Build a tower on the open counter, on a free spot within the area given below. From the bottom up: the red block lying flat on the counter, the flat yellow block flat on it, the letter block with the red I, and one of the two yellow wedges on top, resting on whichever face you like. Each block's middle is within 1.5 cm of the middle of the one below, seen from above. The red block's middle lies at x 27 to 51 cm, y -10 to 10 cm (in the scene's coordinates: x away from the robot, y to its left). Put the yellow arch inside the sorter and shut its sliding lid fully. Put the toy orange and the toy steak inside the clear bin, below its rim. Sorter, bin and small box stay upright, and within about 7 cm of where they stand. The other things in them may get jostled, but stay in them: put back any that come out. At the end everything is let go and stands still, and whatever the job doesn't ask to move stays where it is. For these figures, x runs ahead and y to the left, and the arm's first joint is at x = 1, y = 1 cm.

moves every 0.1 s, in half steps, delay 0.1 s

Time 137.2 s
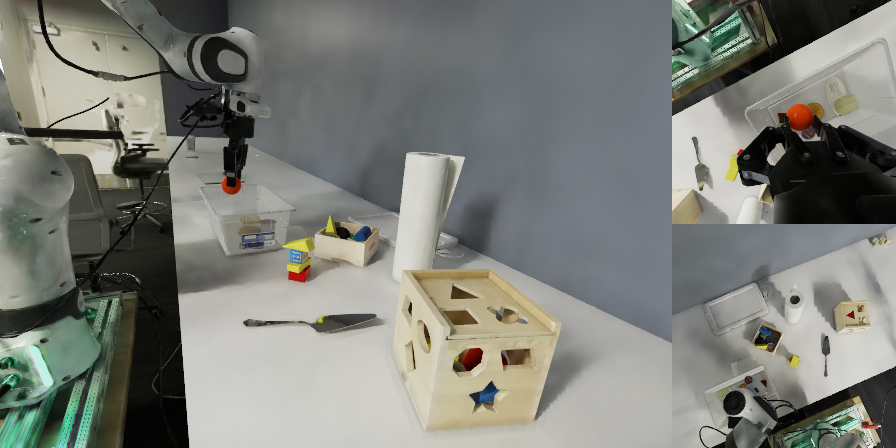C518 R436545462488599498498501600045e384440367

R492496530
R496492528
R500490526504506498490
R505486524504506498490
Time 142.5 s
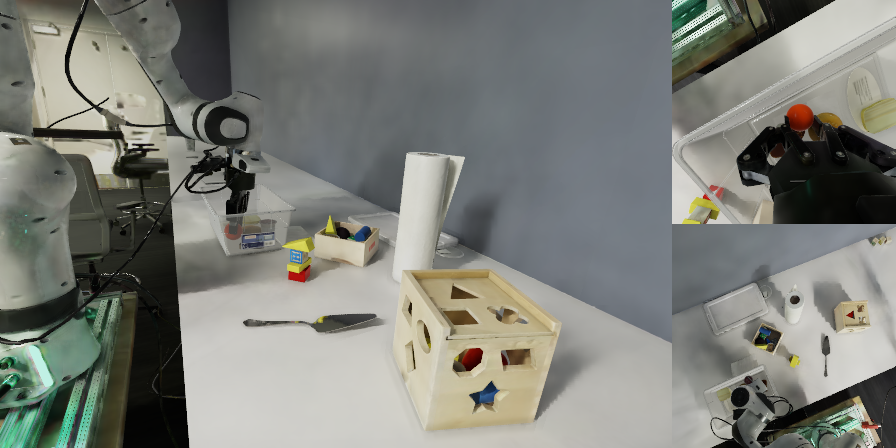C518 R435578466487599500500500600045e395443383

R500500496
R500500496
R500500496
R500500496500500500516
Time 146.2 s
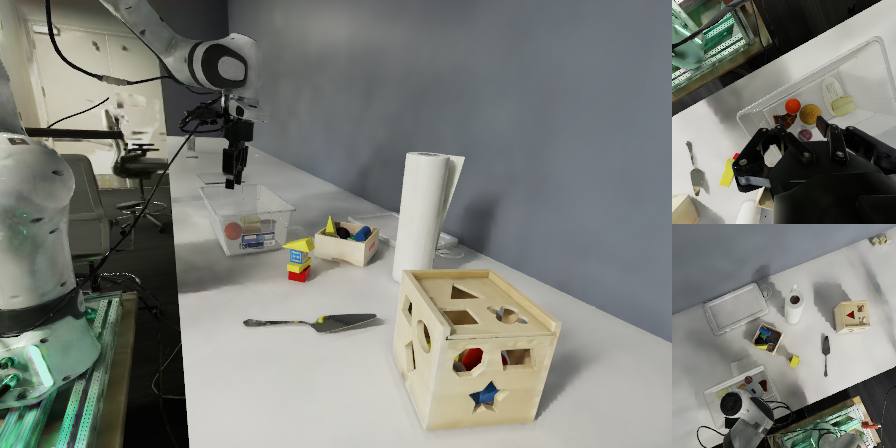C518 R436547465488599500500500600061e385440369

hold
hold
hold
hold
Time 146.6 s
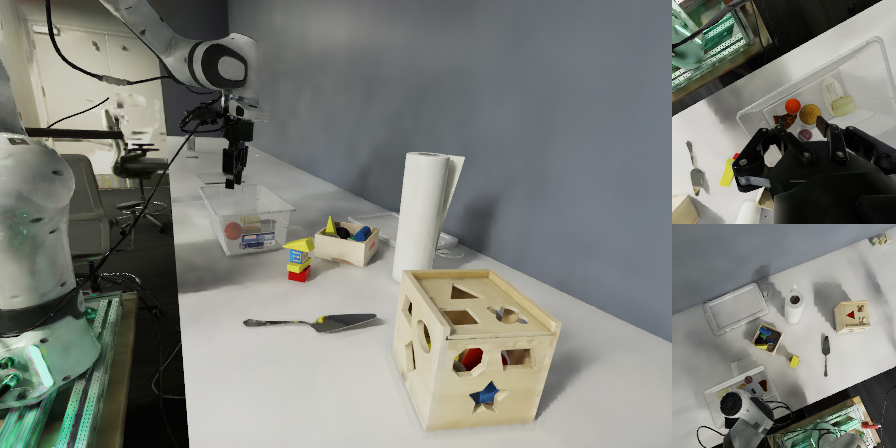C518 R436547465488599500500500600061e385440369

hold
hold
hold
hold
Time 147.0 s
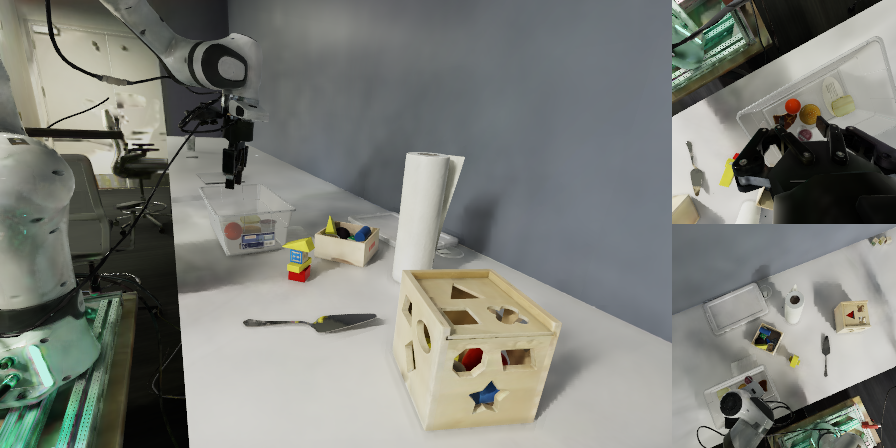C518 R436547465488599500500500600061e385440369

hold
hold
hold
hold
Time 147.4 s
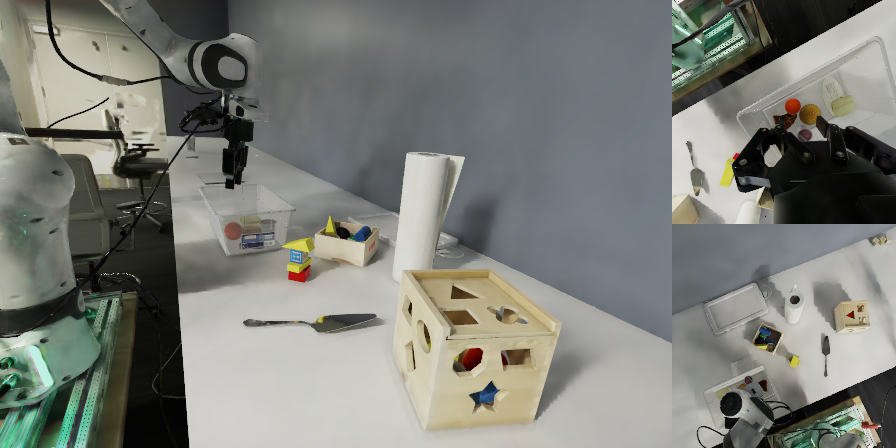C518 R436547465488599500500500600061e385440369

done
